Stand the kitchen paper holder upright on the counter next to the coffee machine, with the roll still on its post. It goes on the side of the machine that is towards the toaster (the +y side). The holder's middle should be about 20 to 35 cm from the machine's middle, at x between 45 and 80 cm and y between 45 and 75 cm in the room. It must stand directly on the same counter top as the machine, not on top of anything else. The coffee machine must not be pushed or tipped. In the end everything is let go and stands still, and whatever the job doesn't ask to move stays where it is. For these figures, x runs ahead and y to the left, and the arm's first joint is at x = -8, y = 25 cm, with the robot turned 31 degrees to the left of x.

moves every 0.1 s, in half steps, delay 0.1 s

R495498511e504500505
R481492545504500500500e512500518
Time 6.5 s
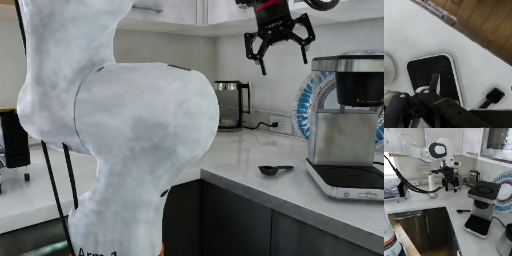C511 R553504430523596484410527534087e477431338

R457482596509500504500e524500540
R428472656516502505500e537502569
R393464707521502509500e542506601
R357462741523504512500e537514631
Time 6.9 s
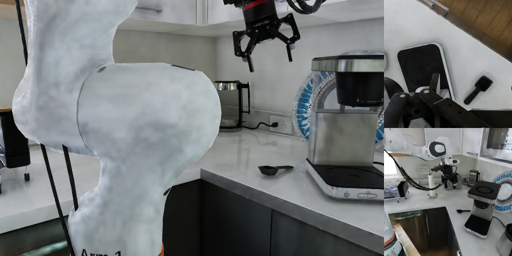C511 R545502442522597489409525534087e479432342

R394474684515504510500e527514610
R368474691514504511500e514522626
R325474699515504514500e498532637
R358476654511504512500e496528609
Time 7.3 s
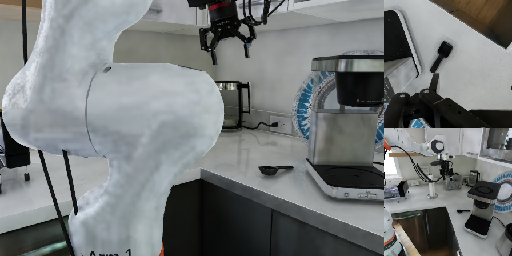C511 R524498472518598500408517536087e481433355

R312476659510502511500e475538620
R274478654509502513500e455546626
R324478618505502510500e459540600
R295480611506500509500e444548602
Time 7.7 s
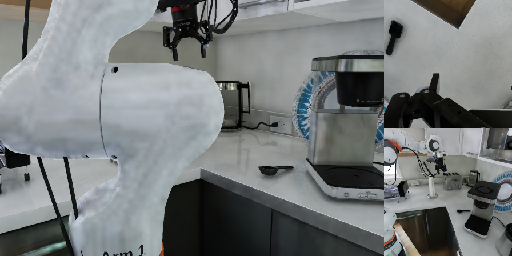C511 R494496495511599508407508536087e478437369

R284484596506500509500e434552595
R268484584506500509500e424556589
R288486563505498508500e427554577
R347490542e442546560
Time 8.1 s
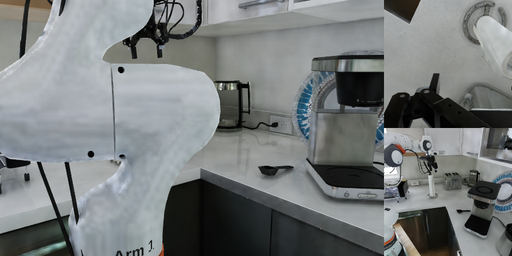C511 R459495508506599513406501534087e470442380

R423490527e466532542
R479490518
R505488510
R508488505
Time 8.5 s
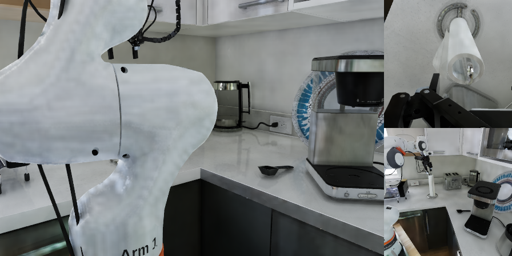C511 R444495512505599514406500533087e464446385

R503488502
R500490500
R499494502
R500498504
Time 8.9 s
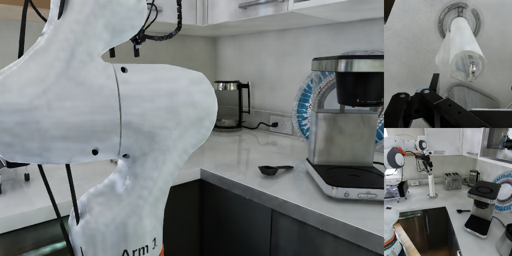C511 R445494512505599514406500534087e464447386

hold
hold
hold
hold
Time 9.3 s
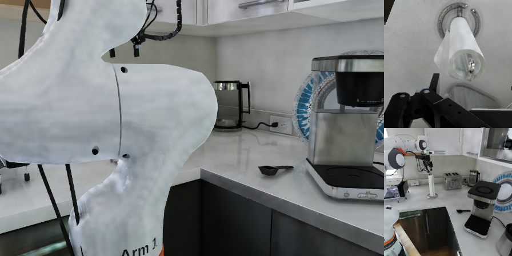C511 R445494512505599513406500535087e463448387

hold
R502498497
hold
hold
R500500496
R500500496
R500500496
R500500496
R500500496
R499500497
R500500496
R499500497
R499500497
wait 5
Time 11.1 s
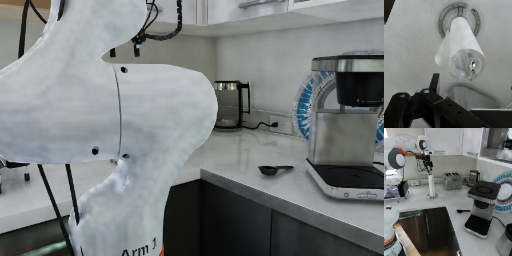C511 R445494512505599513406500535087e464448388

hold
hold
hold
R500510504502500501460
R500522507502500501460
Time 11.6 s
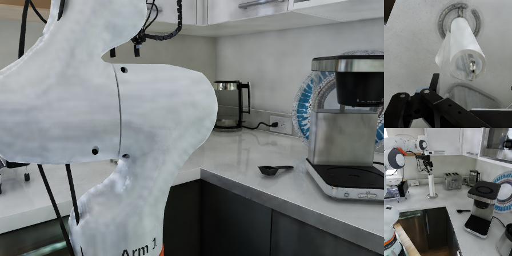C511 R445494512505599513406500535086e464448387

R501532513502500501460
R500536519503500499460
R500532522504502500466
R500524522504502500476
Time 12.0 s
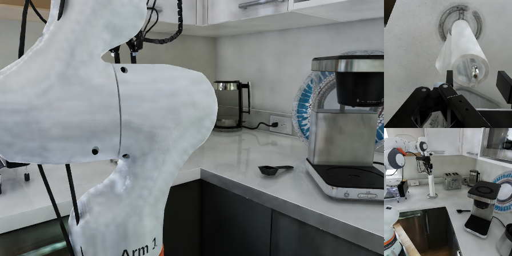C511 R445498512505599511406501535052e464448387

R500522522504502500483
R499520523504502500492
R499518523
R499516523
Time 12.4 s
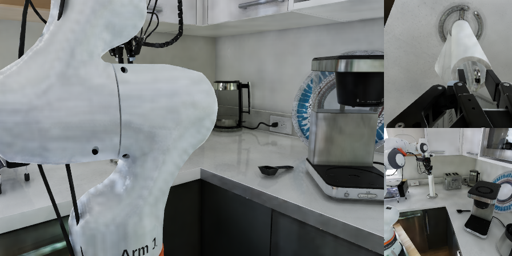C511 R446500512505599511406501535031e464448387

R499516523
R499516523
R499518523
R499514523504502500494
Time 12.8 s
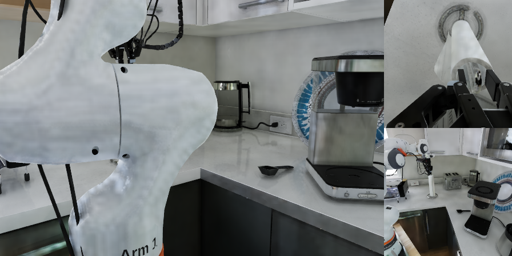C511 R446502512505599511406501535031e464448387

R499512523504502500494
R498508522504502500471
R499508523504502500475
R499508523504502500478
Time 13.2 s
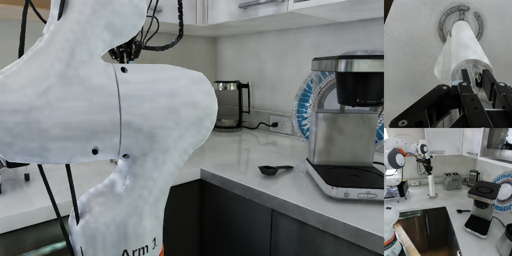C511 R446503512504599511406500535017e464448387

R500508522506502499487
R500508522506502499490
R500508522506502499490
R503508518503502499490
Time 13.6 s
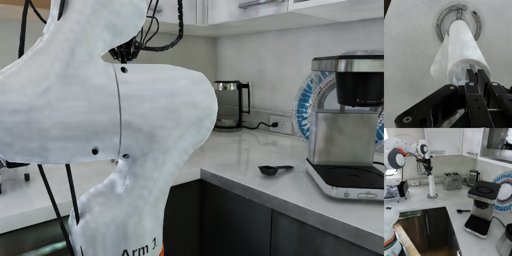C511 R445503513504599512406500535010e464448387

R503508514
R503508509
R502508508
R501508506
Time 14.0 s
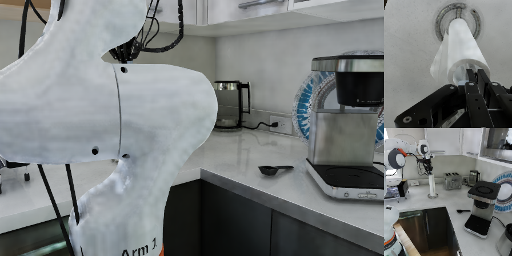C511 R445503514504599513406499535010e464448388

R501508506
R501508506
R501508506
R501508506
R501508506
R501508506
R501508506
R501508506
R501492506
R501476506
R506462506
R508448503
R521438497498506499490
R531430492498508499490
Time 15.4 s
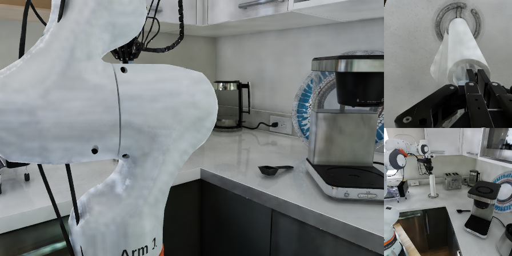C511 R446502516505599514407499536010e464449389

R551434488498512499490
R568440487498514499490
R585452483499516502490
R591458480499518502490
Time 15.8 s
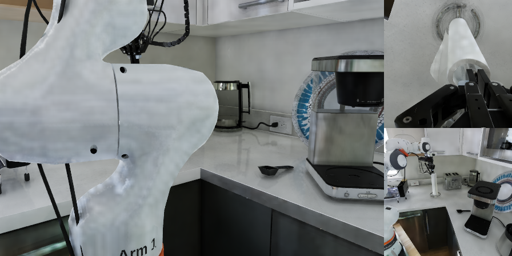C511 R454498517506599514408500540010e465449390

R580462475499516502490
R579462470498514503490
R577464466498514503490
R579464463498514503490
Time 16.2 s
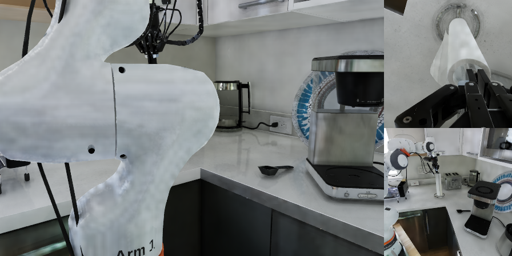C511 R468497518508599513412501548010e469449390

R584464461498514503490
R586464463498512503490
R585464464500512504490
R585466464500510504490
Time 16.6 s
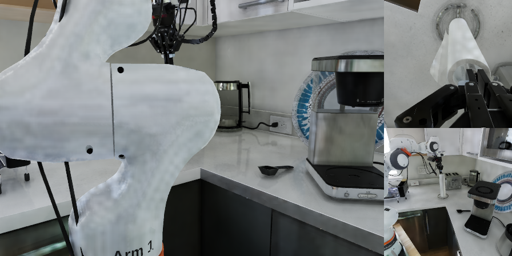C511 R482497517509599512416501555010e472449390

R585466464500510504490
R583466468500508504490
R582466469500508504490
R583466470500510504490
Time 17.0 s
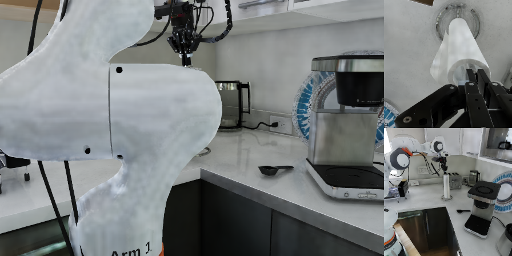C511 R497497515510599511421501561010e476448390

R582468472500510504490
R583468475500510504490
R583470478499508502490
R581470481499508502490
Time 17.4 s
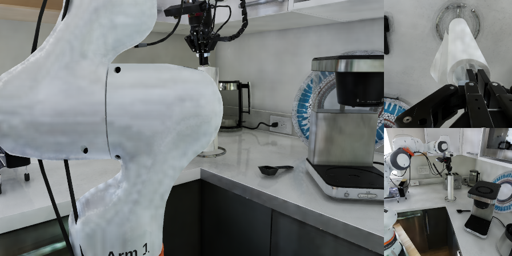C511 R511497513510599511425500566010e479448390

R584470485499508502490
R584470488499510502490
R579470489499510502490
R579474489497510501490
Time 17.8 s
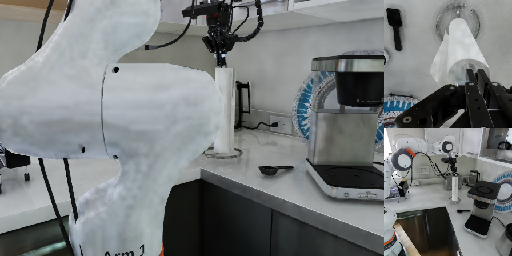C511 R525497512510599511430499571010e483450391

R580476490497512501490
R560476491497508501490
R558478492498508499490
R553480491500510500490
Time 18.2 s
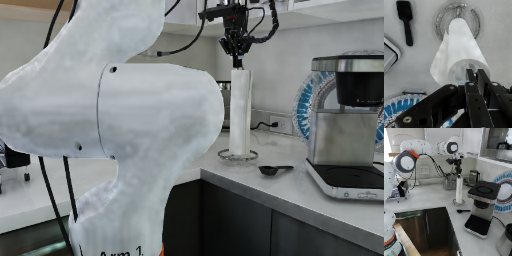C511 R538499511511599510435500576010e487453394

R536474492499506502490
R533476493499508502490
R531476492499508502490
R522474492
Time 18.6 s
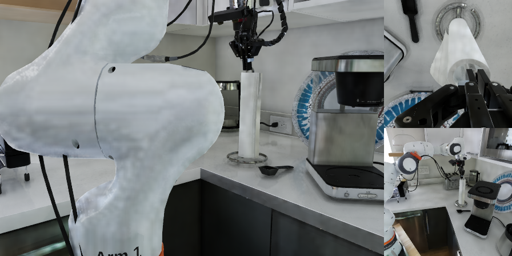C511 R546501511511599509439499579010e490455396

R517476492
R513478491500504500490
R506478490
R504482491
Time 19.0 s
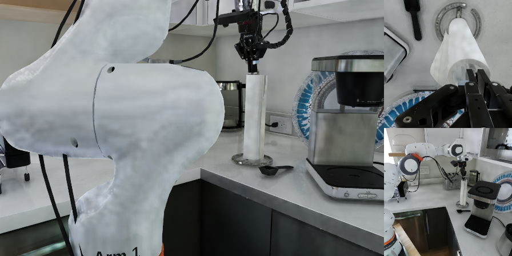C511 R549503511511599509441500580010e492457398

R500486493
R500490493
R500492493
R500494493
R500496493
R498498492
R498500492
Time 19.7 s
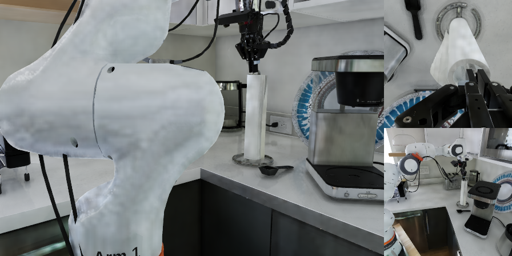C511 R550503511511599509441500581010e492457398

R497502491
R497504491
R497506491
R495506490
R495506490
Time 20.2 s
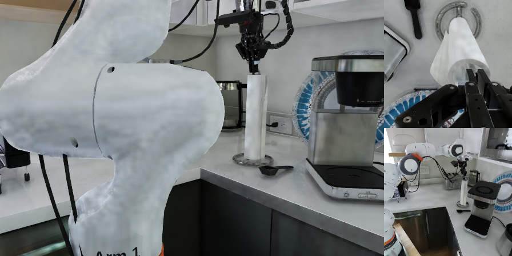C511 R550503511512599510441499581010e492457398

R495506490
R495506490
R495506490
R495506490
R495506490
R495506490
R495506490497502501530
R495506490497502501530
R495506490497502501529
R494498491499502502520
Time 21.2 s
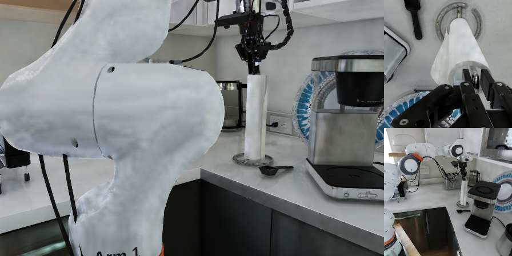C511 R550504511512599509441500581023e492457398

R494494491499502502512
R494494491
R495492492
R494492494
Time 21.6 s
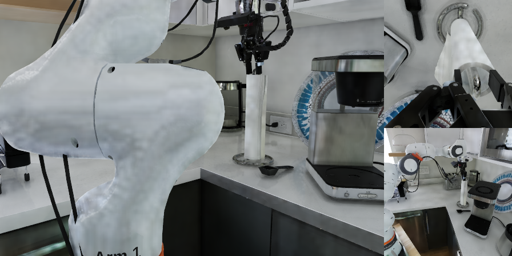C511 R550504510512599508442500581039e491457398

R496492495
R495494497
R495496497
R497498498
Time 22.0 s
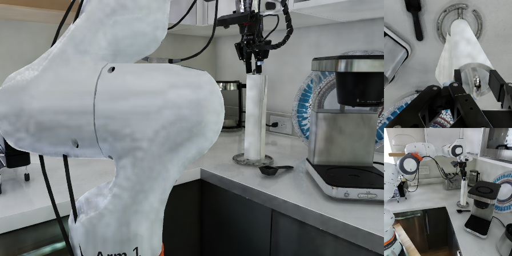C511 R550504510512599509442500581039e491456397

hold
R496476495499500502514
R493452496499500502514
R486422481500500500524
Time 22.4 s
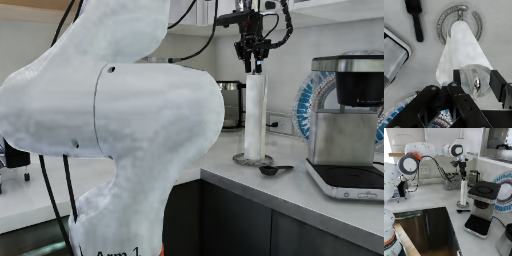C511 R549503509511599508442500581046e491455396

R482402469501500498515
R476402452501500498526
R473408438499500497519
R479430444498500496519
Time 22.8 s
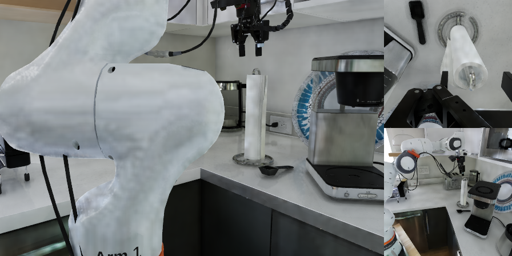C511 R545490505509599509442498581072e490452393

R484450451498500496510
R493478470496500495508
R502496482496500495500
R506506490496502495500
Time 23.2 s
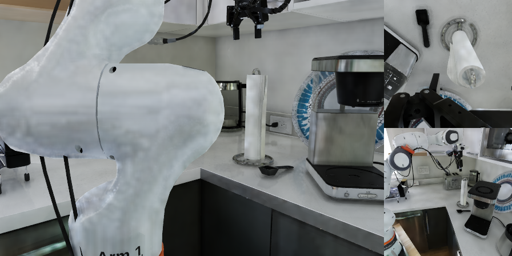C511 R542481498509599510441497581087e489447387

R510508495496502495500
R511504498497502493500
R510500499497500493500
R507498500
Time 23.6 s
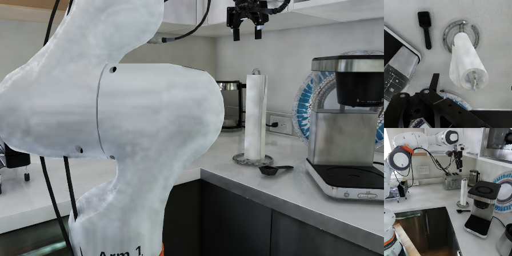C511 R542482497509599509442498581087e488447387

R506498502
R503498502
R503498502
R502498504
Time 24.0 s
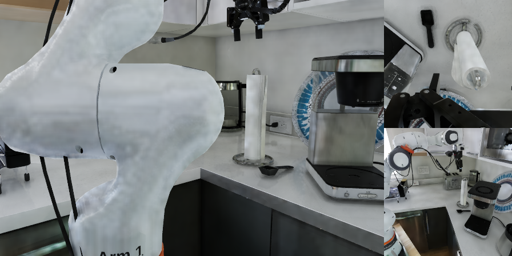C511 R543482497511599508442500581087e488447387

R502498504
R502498504
R502498504
R502498504
R502500504
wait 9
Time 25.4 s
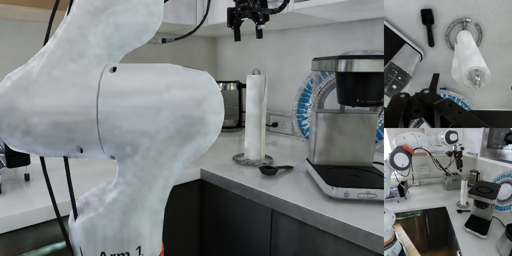C511 R543482497511599508442500581087e488447387

hold
hold
hold
hold
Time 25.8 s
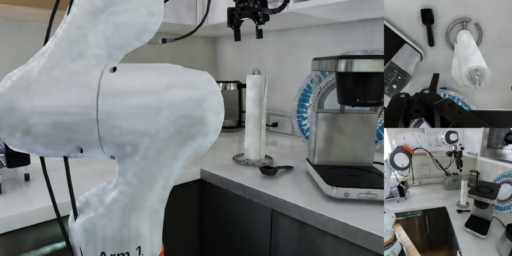C511 R543482498511599508442500581087e488447387

hold
hold
hold
hold
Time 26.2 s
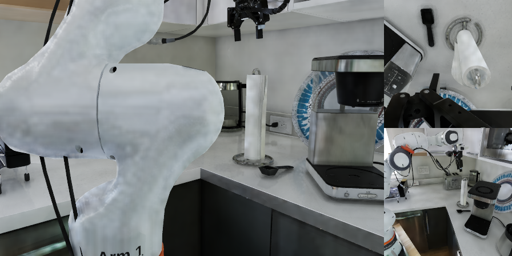C511 R543482497511599508442500581087e488447387

done
